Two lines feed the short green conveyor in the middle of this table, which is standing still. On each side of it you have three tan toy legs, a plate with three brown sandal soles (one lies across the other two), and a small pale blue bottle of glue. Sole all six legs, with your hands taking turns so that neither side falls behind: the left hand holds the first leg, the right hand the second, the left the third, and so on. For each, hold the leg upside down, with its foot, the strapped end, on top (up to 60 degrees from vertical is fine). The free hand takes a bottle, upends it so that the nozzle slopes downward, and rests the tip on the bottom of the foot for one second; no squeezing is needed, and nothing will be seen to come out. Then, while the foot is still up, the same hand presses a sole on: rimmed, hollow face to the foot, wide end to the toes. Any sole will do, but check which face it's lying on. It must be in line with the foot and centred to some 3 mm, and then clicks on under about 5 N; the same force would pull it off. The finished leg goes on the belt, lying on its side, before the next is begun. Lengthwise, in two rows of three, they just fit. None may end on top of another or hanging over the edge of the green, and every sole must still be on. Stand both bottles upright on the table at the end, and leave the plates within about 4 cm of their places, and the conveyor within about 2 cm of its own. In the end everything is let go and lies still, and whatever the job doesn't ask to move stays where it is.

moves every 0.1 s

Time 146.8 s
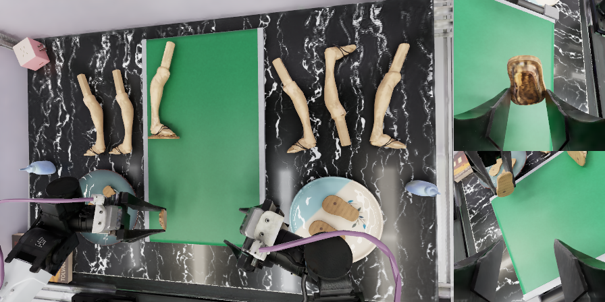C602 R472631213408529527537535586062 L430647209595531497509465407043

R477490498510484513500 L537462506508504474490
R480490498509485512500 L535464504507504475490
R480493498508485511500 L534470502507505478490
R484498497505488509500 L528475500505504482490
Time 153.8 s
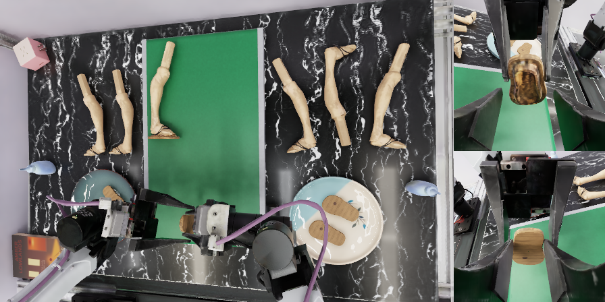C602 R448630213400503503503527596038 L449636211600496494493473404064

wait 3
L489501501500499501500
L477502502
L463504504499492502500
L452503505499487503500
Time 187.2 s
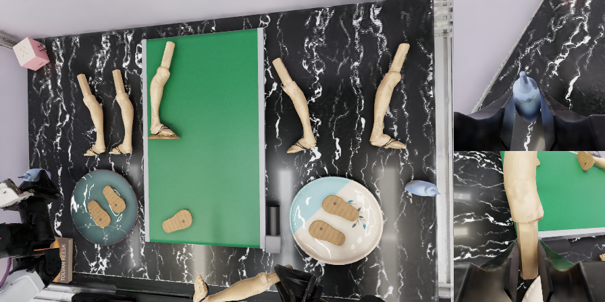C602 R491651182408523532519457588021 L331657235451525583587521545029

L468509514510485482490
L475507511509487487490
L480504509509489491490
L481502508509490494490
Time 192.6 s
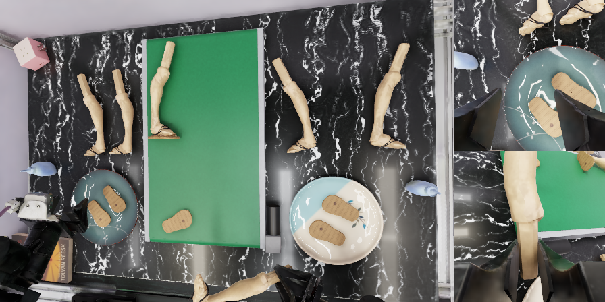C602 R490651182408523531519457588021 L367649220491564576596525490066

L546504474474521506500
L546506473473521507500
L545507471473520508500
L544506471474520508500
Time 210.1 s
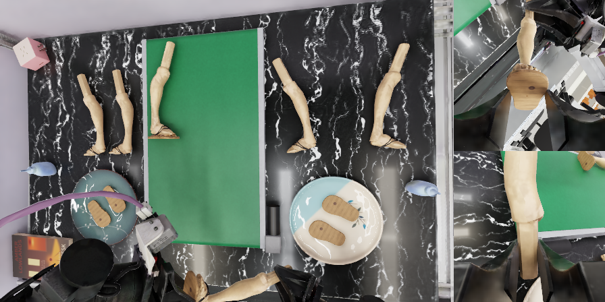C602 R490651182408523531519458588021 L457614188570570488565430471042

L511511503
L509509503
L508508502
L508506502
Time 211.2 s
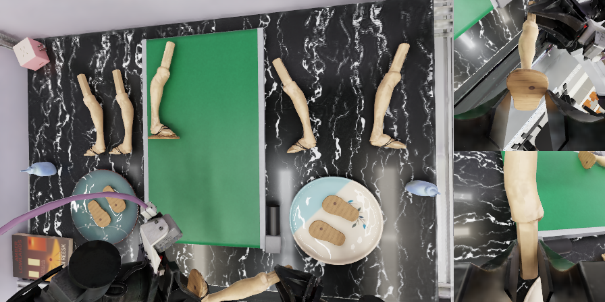C602 R490652182408524531519458589021 L458616188569571489566431471042

L505503502
L505503502
R500498501 L504503501
R500498501 L504502501
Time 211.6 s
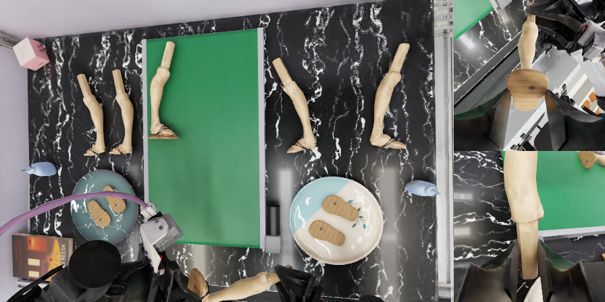C602 R491652182408524532520458589021 L458616189570571490566431472042

R500498501 L504503501
R500498501 L504503501
R500498501 L504502500
R499497500 L503502500
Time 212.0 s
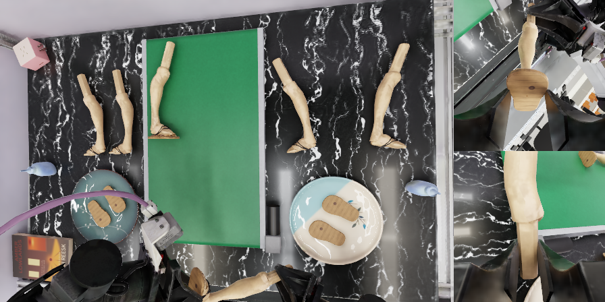C602 R491652182408524532520459589021 L458616189570571490566431472042

R499497500 L503502500
R499497500 L503501500
R499497500 L503501500
R499497500 L503501500
R499497500 L503501500
R499498500 L503501500
R499498500 L503501500
R499498500 L503501500
R499498500 L503501500
R499498500 L500498500
R499498500 L497495501
R499498500 L497495501499501500520
R499498500 L497495500499501500520
R499498500 L497495500499501500520
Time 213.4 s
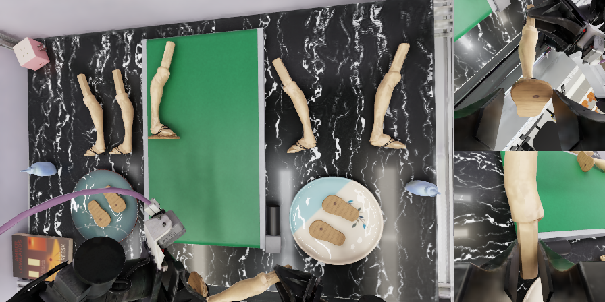C602 R490651182408522531519457588021 L459617189570570489566430472059

L494494499
R502504500497502499490 L492492498
R502504500496502499490 L491492498
R502505500497502499490 L491492497
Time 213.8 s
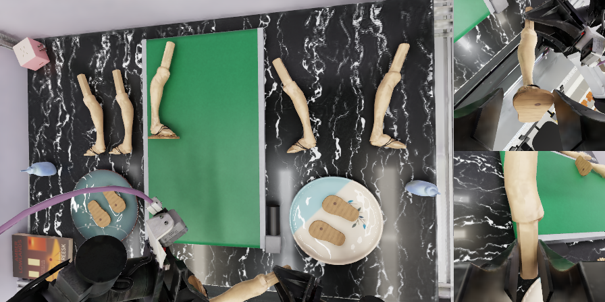C602 R490650182407521530519455587021 L460616190571570489565429472061

R502504500497502499490 L482486499
R502504500497502499490 L474482500
R502504500497502499490 L465485509501498505500
R502504500497502499490 L458492518502496507500
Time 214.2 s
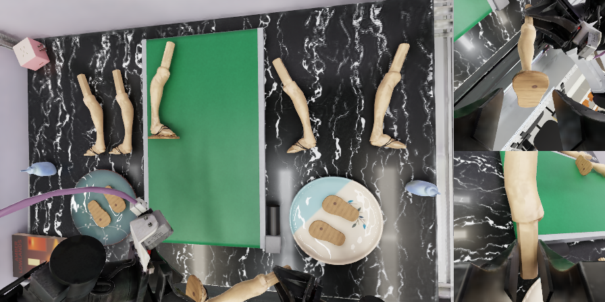C602 R490650182407521530519456588021 L456612191571570490565430471061

R502504500498501498490 L459499519502496509500
R500503507497503498490 L461509522503495511500
R499502513496505497490 L463517525503495513500
R497500519496507497490 L463526531503494515500
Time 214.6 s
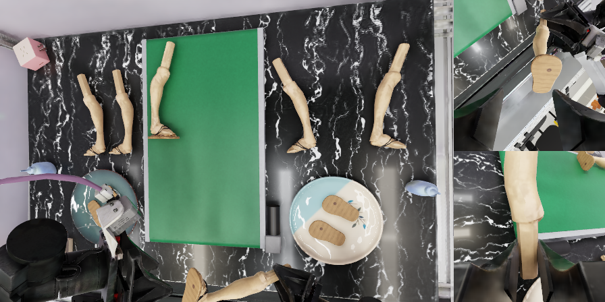C602 R490650183408524531520459589021 L445610198567574496571435473061

R498501517497506497490 L470524525502495513500
R498502522496510497490 L470525526503494513484
R498502527495513496490 L470524526504494513484
R496502532493515495490 L466526532505493514488
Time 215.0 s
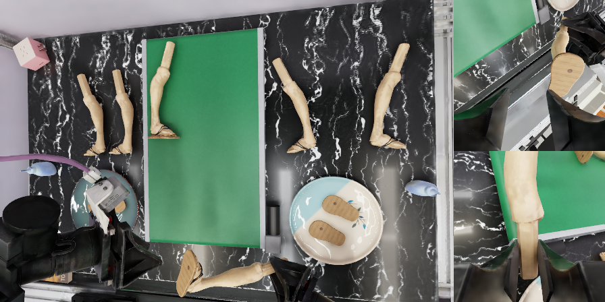C602 R487650188411528535524463590021 L438615206561579502577442475046

R499501527495513495490 L472524527503494513500
R501498533496515495490 L470525529503494513500
R501491539499517494490 L470525530504494513500
R497486545500517493490 L466526534505493514500
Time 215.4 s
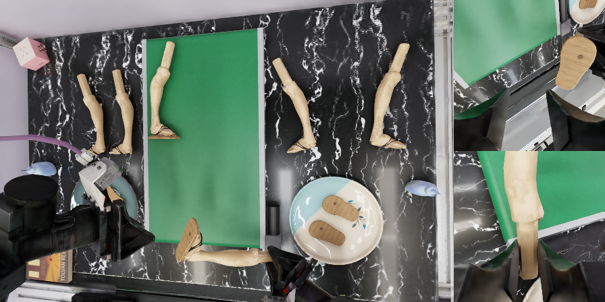C602 R486653193416538540531473591021 L432621214553584507583449478046

R498485538502514495490 L471522527504494512500
R500486539502516495490 L471522530505494512500
R501487540501517495490 L471522532505494512500
R497483545501518494490 L468525538506493513500
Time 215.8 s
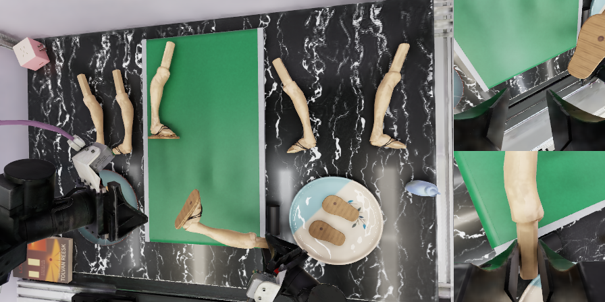C602 R485654200424547545540479589021 L425626221546588511588457481046

R498482540503514496490 L472522532505494512500
R499483540503515496490 L471522532505493512500
R499484540502516495490 L470521532506493513500
R495484544501517494490 L466523538507492514500
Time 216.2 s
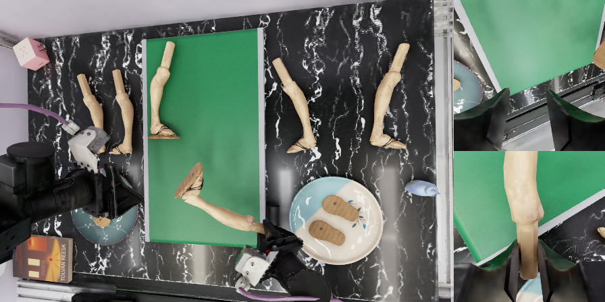C602 R483653209432553551549481585021 L419632229538591517592465484046

R497484536502514495490 L471520531506494512500
R499487535501515495490 L469522532505493512500
R501489534499516495490 L469521533506493513500
R497488540498517494490 L466523538506492514500
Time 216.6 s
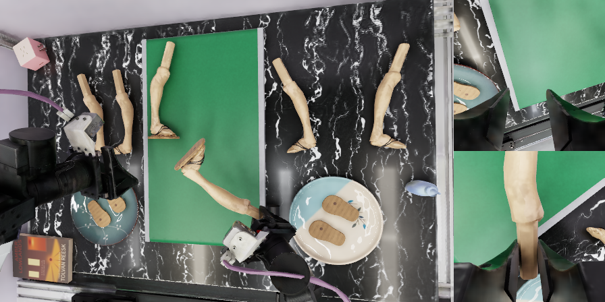C602 R482652215440559555556482581021 L413636236530593521595472488046

R498488533500514496490 L470520531505493512500
R499488532500514495490 L468521531505493512500
R499489532499515495490 L467521531505493513500
R496488538498517494490 L464523537506492514500
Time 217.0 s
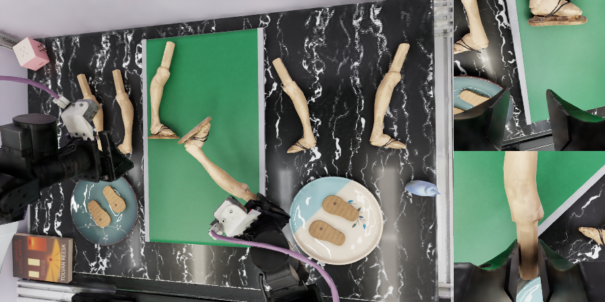C602 R480652224451566557565484574021 L406643245521594526598481493046

R497488532500514495490 L469520531505493512500
R499489532499515494490 L468522530505493513500
R500490533498516494490 L467521530505493513500
R497489537497517493490 L466521534506492514500
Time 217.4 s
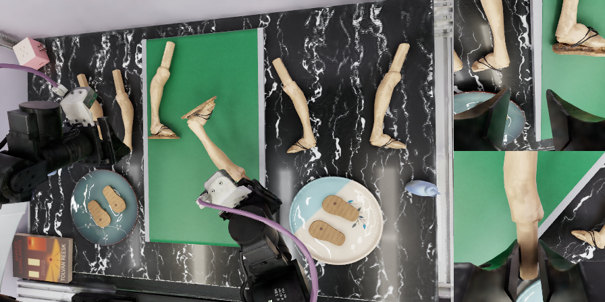C602 R478651232461572557573486567021 L400649253512594530599488497046

R495490543495519492490 L467526532506492513500
R496490545493522491490 L469529526505493512500
R499492535496518492490 L476522517504495510500
R501494534495519491490 L481516510502496508500
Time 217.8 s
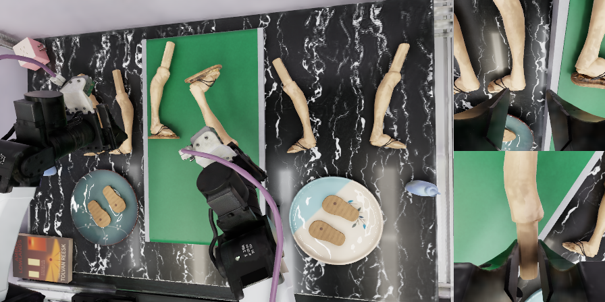C602 R474649245475579556582487556021 L396653261505593536600494501046

R503496530493520490490 L484514503500497507500
R501493529495517491490 L485514500498497506500
R501495529496517491490 L485514499498497506500
R506498520495515491490 L486514498497497506500
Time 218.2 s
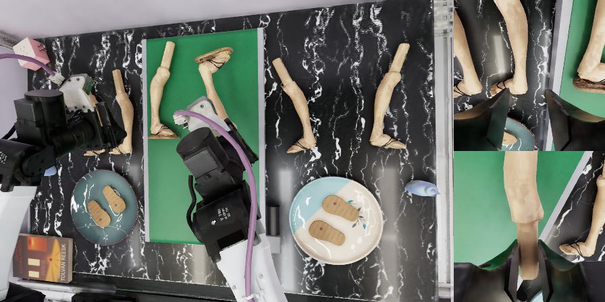C602 R472649253485584552587486546021 L395654262504593537600495501046

R504496522495515491490 L487513498497498505500
R504497520497513492490 L491509498498498503500
R507500513497510492490 L495504497
R509502507498508492490 L499500498
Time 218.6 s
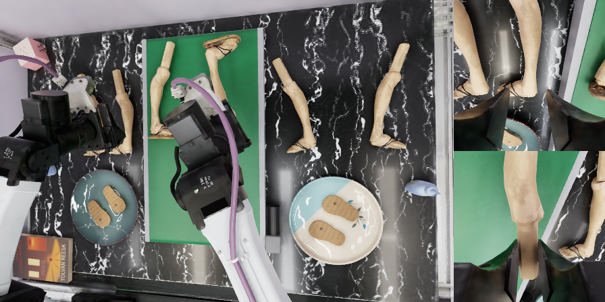C602 R471650260495588547592485537021 L391658261499594534600500503046

R508502507500506493490 L501497500
R507501509501505494490 L502495501
R506500511503505495490 L502495501
R506499513503504495490 L502495501
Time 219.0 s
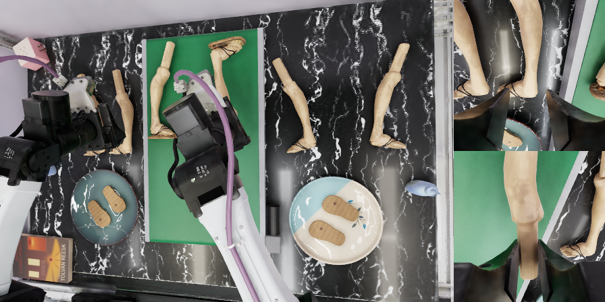C602 R471652261498590544592485535021 L391658261499594534600500504046

R506499513503504495490 L502495500
R507497512504504495490 L502495500
R508496509504503495490 L502496500
R509495506504503495490 L501496500
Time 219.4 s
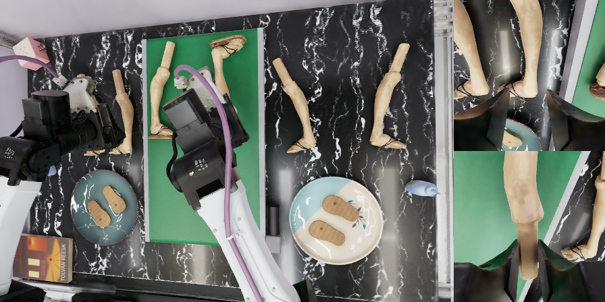C602 R470654262499590543593485534021 L391658261499594534600500504046

R508494507505503495490 L501496500
R508493508505503496490 L501496500
R507493508505503496490 L501496500
R506494507505502496490 L501496500
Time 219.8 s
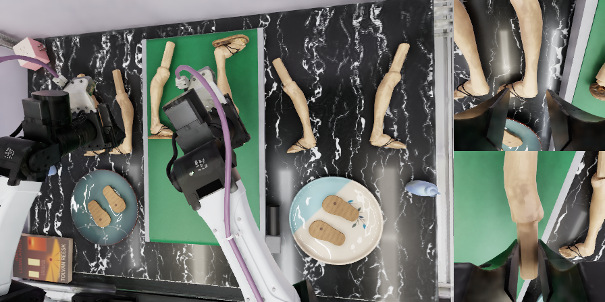C602 R471653262501590544593483533021 L391658261499594534600500504046

R504494507504501498490 L501496500
R502495506503501499490 L501496500
R500496505 L500498500
R499496504
